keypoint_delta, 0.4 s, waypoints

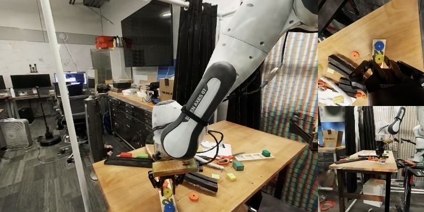R 25 453 484, 3 100 -1, -99 3 -14, 36. Camera 508, 0 24 97, 100 2 0

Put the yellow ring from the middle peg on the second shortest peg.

R501503497459502499529499509
